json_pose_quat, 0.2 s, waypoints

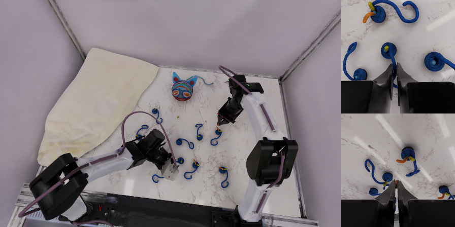R 400 -242 95, 7 4 -100, -63 -77 -7, 4. L 223 -38 37, -13 -76 -64, -81 46 -38, 5. Camera 54 -30 864, 44 2 -90, 6 -100 1
{"right": {"position": [0.400, -0.242, 0.095], "rotation": [0.028, -0.941, 0.336, -0.026], "gripper": 0.004}, "left": {"position": [0.223, -0.038, 0.037], "rotation": [0.247, 0.387, -0.817, 0.348], "gripper": 0.005}}

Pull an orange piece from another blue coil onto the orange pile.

{"right": {"position": [0.427, -0.286, 0.089], "rotation": [0.022, -0.941, 0.334, -0.054], "gripper": 0.000}, "left": {"gripper": 0.000}}
